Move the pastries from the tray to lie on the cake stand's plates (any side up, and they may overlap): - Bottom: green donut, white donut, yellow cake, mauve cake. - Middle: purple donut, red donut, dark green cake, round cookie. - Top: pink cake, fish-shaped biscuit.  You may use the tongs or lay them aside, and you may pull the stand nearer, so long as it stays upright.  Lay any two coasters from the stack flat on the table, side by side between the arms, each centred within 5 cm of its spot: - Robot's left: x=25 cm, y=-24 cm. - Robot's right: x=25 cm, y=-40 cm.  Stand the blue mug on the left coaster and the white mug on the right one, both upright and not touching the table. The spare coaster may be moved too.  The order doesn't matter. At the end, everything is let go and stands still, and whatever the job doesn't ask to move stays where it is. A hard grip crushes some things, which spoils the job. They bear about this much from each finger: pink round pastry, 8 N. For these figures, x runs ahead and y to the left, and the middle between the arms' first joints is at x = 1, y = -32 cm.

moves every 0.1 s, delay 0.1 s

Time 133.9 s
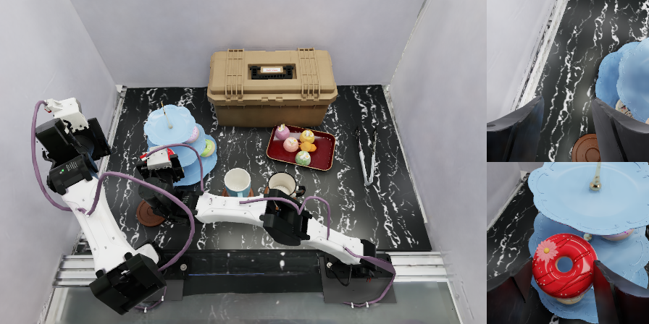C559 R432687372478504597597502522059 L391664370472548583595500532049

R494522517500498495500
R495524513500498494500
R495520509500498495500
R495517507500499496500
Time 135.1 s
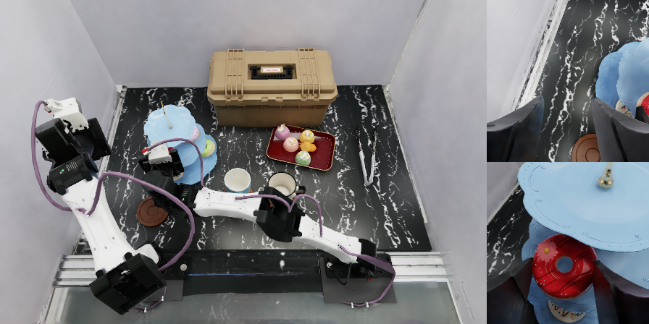C559 R430693379477504597597501523059 L391664370472548583595500532049

R499510503500499496500
R499510502500500497500
R500509502
R500506502
hold
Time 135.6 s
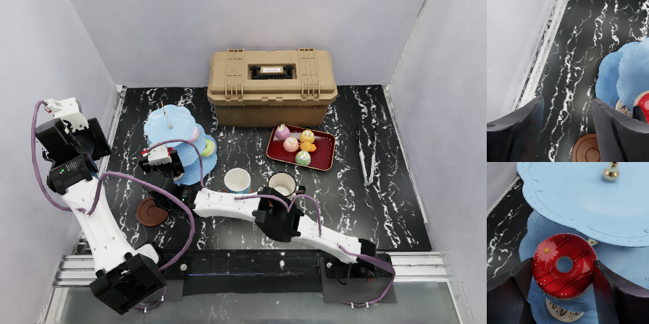C559 R429696380477505597597498524059 L391664370472548583595500532049

R500497500
R500496500
R500497500
hold
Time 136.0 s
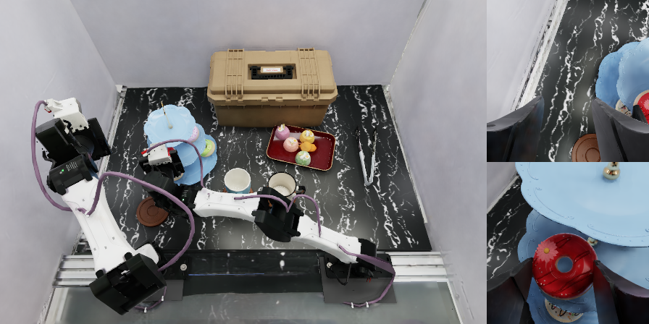C559 R429696380477505597597497523059 L391664370472548583595500532049

hold
hold
R500499499500500500515
R500499499500500500515
R500499499500500500513
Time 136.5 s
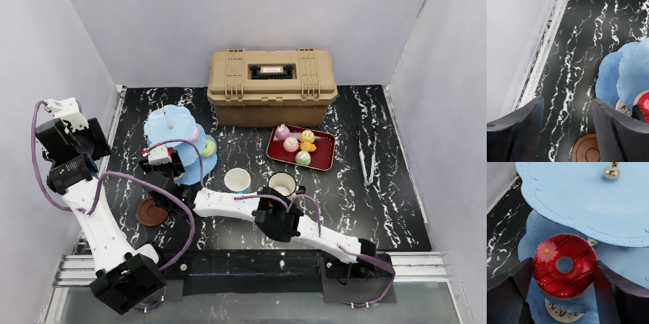C559 R429696380477505597597497523066 L391664370472548583595500532049

hold
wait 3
R500492498
R501484496501499502500
R503479489500499501500
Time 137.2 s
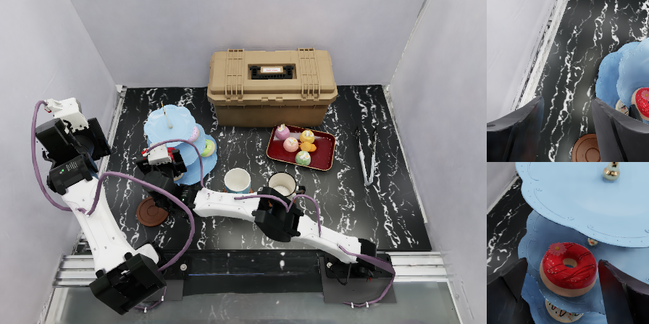C559 R429696380477505597597498523073 L391664370472548583595500532049

R504476483500500499500
R508472473
R511468463
R522470461499502500500
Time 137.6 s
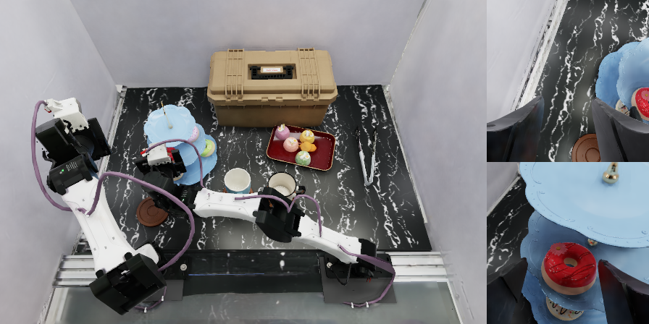C559 R429695379476505597597497524073 L391664370472548583595500532049

R532473465498503501500
R544482483496506501500
R551488499495508503500
R554495508494510503500
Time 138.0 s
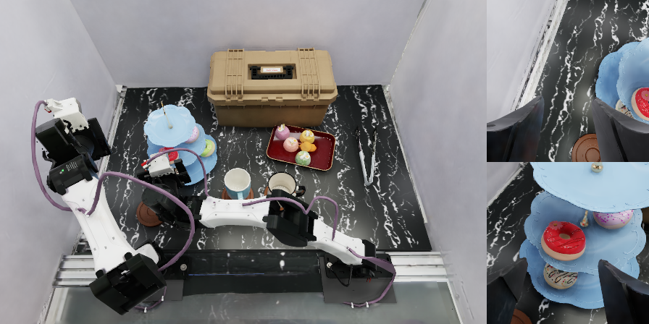C559 R436690367475508596596494526073 L391664370472548583595500532049

R557501513493511501500
R558504515493511501500
R558506514493511500500
R544502508495508501500
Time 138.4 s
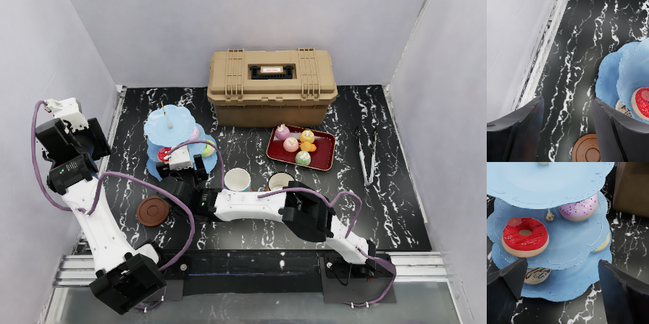C559 R450691371481514597598496519073 L391664370472548583595500532049

R542501508495508501500
R544503508495509501500
R552506509494510499500
R543504508496508500500
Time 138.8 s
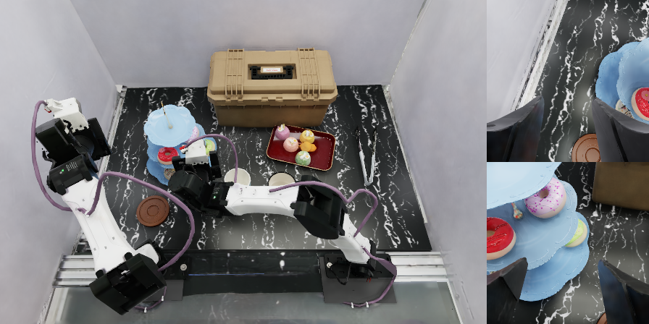C559 R459692373487518597599497514073 L391664370472548583595500532049

R544502509496509500500
R545503509495509501500
R551506510494511500500
R543504508495509500500
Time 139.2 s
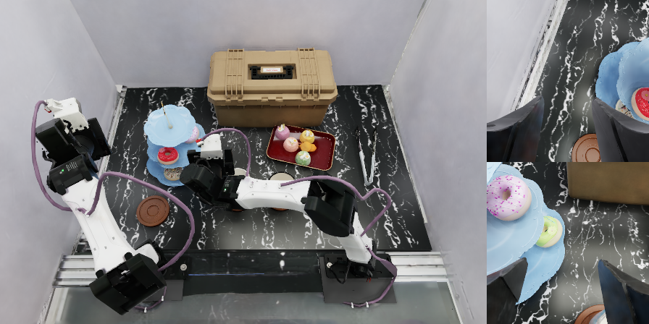C559 R472694378495523597600498505073 L391664370472548583595500532049

R544504509496510500500
R545506507495510499500
R552509509494511499500
R544506507495509499500
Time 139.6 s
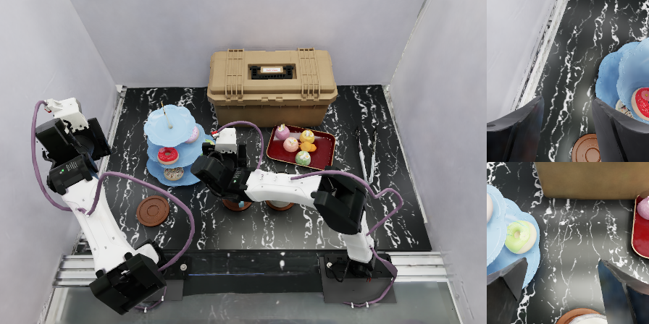C559 R482695382504527596600498496073 L391664370472548583595500532049

R546505507495510499500
R546506506495510500500
R552509508494511499500
R543507505495509499500
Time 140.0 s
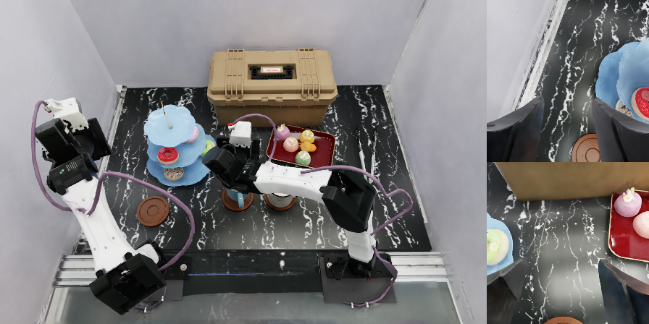C559 R493696386512531594599499488073 L391664370472548583595500532049

R545506506496509499500
R545506505495509500500
R552509506494511500500
R541505504496509500500
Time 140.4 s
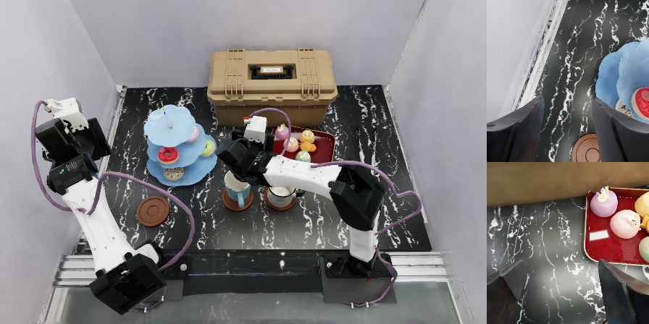C559 R504698391520535592598499479073 L391664370472548583595500532049

R544507504495509500500
R544510502495508500500
R550512503493508500500
R541509501495507500500
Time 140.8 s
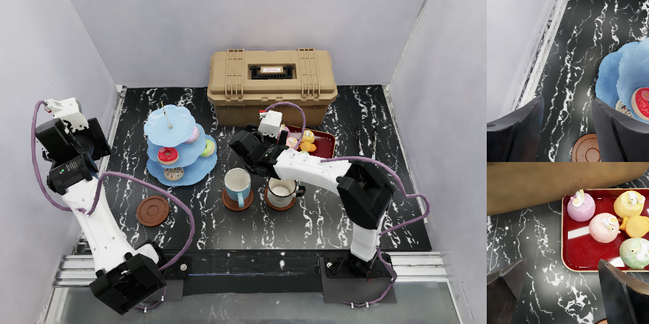C559 R515700395527539588596499471073 L391664370472548583595500532049

R541511500494505500500
R540516497494501501500
R544521496492500501500
R534514498495499501500
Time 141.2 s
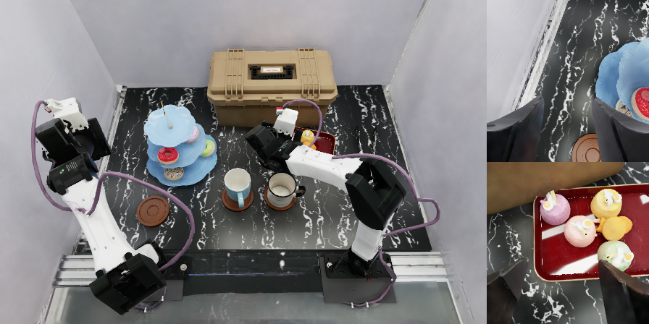C559 R527704396531545584594498466073 L391664370472548583595500532049

R529512500495497502500
R522515496495493502500
R522519493494491501500
R522517495495492501500
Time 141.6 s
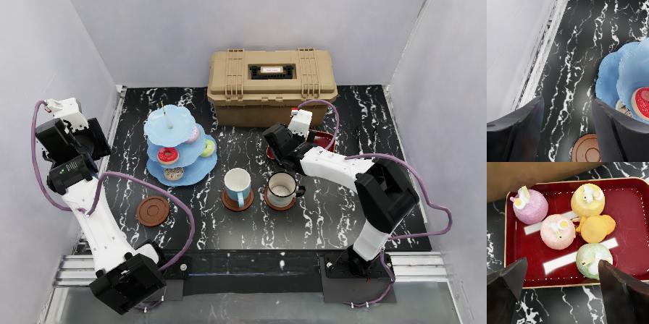C559 R536708397529550582594499467073 L391664370472548583595500532049

R518512497497493501500
R510507497499494501500
R508505496499495501496
R508504496499496500500
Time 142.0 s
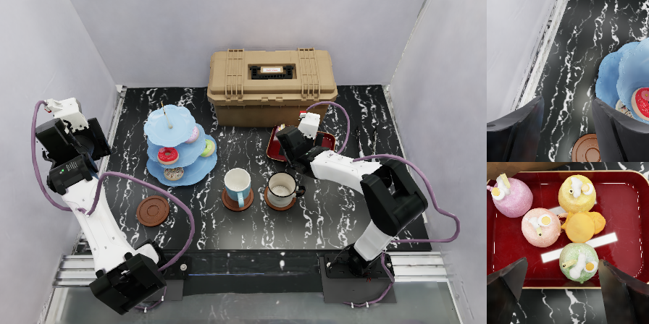C559 R542714396523555580596498473073 L391664370472548583595500532049

R510505496499496500500
R512506495498497500500
R512507495498497500500
R511506495498497500500
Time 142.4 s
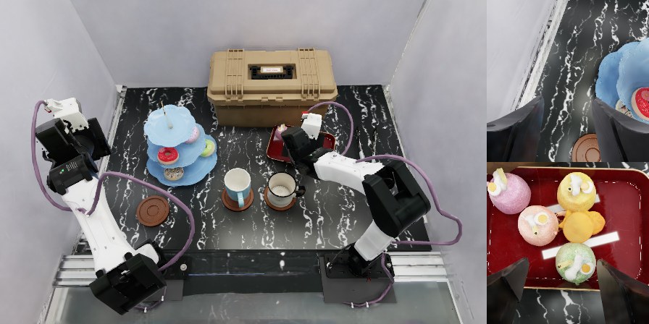C559 R544715396520557580597499477070 L391664370472548583595500532049

R510505495
R507503495
R505501495
R505500495
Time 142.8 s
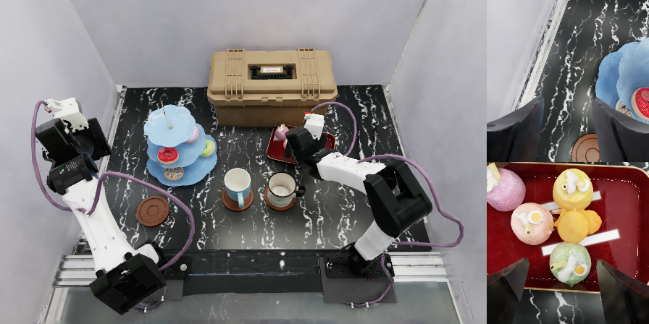C559 R545717396518558579598499479070 L391664370472548583595500532049

R505501495
R506501495
R505500496
R504499498
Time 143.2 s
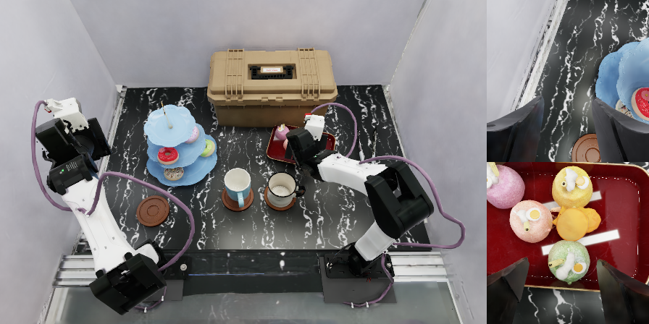C559 R546717395517558579598499479070 L391664370472548583595500532049

R502499500
hold
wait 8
R501510501
R502518502
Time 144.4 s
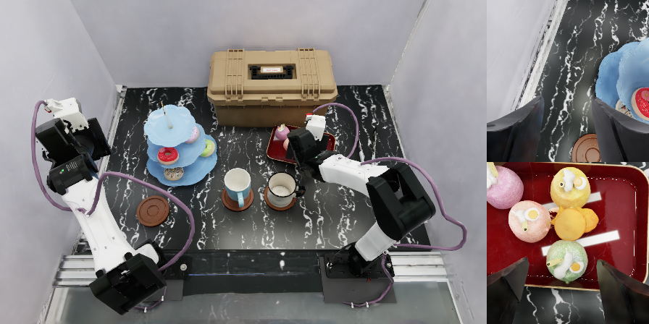C559 R546716395517558580598499479070 L391664370472548583595500532049

R502518502
R501522502
R499520502
R499518503
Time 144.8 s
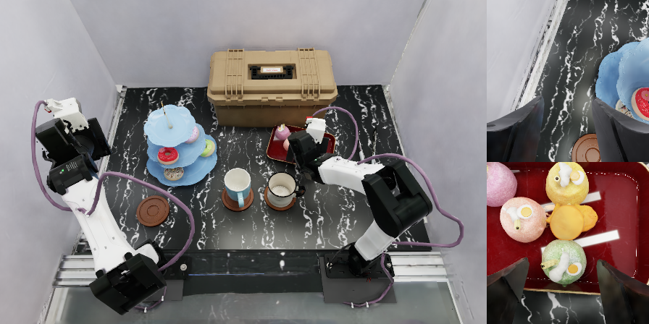C559 R547720395518558580598499479070 L391664370472548583595500532049

R499517502
R499513502
R499513501
R499514501
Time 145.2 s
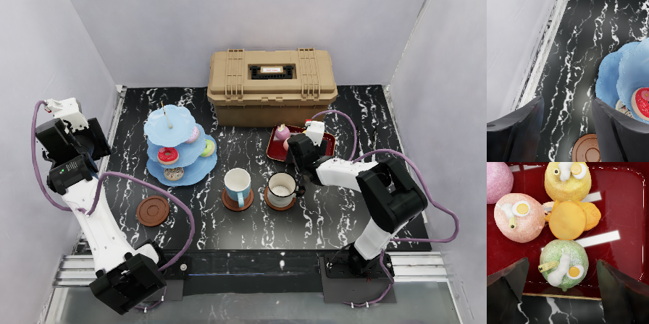C559 R547724396518557580598499479070 L391664370472548583595500532049

R500516500
R500515500
R500512500
R499508501
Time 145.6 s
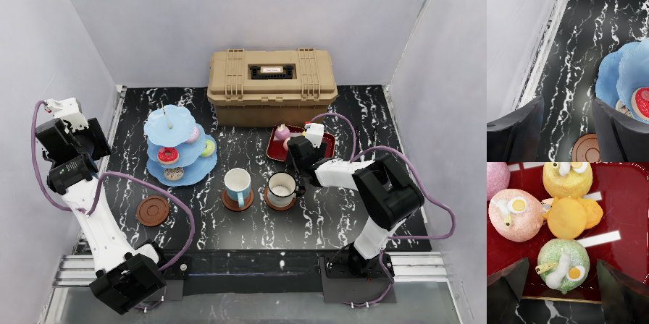C559 R547727396518557580598499479070 L391664370472548583595500532049

R499507500
R500507500
R500507499
R500507499
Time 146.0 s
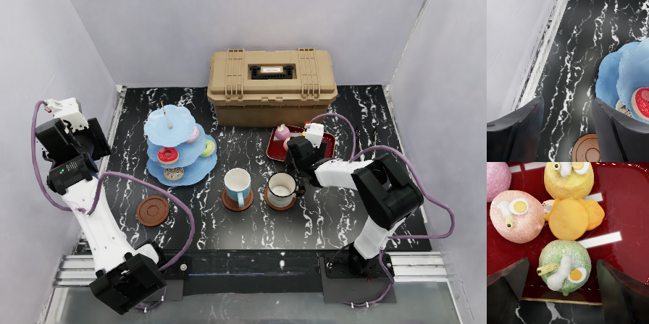C559 R547727396517557580598500479070 L391664370472548583595500532049

R500507499
R500504499
hold
hold
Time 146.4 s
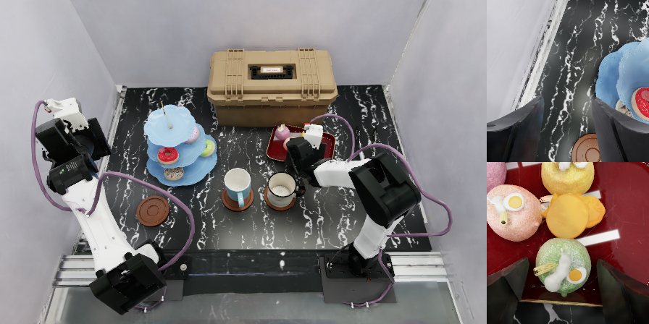C559 R547729396518558580598499479070 L391664370472548583595500532049

hold
R500499500501500500494
R500499500500500500494
R500499500500500500488
R500499500500501500488
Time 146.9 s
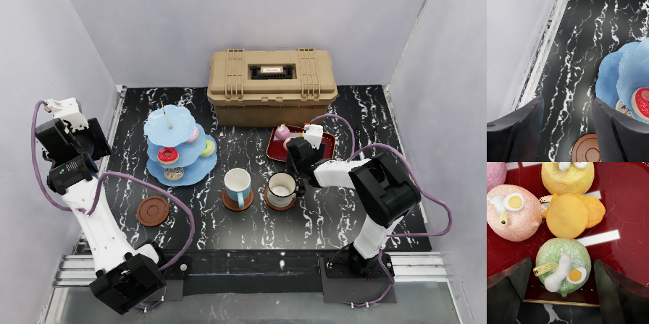C559 R547729396518558580598499479065 L391664370472548583595500532049

R500499500500500500488
R500499500500500500488
R500499500500501500488
R500499500500500500488
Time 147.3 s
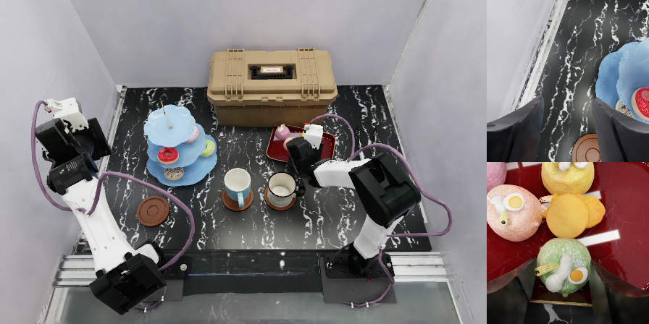C559 R547729396518558580598499479052 L391664370472548583595500532049

R500499500500501500488
R501499501500501500494
R500499500500501500494
R499488502503501501494
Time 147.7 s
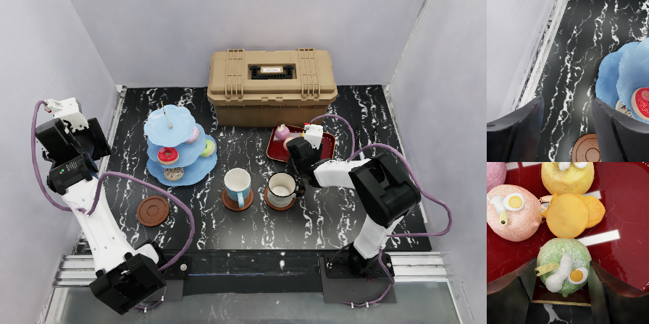C559 R547729396518558580598499479050 L391664370472548583595500532049

R498476504505501503504
R498465505505501503500
R498456505505501503500
R497462506505500503500
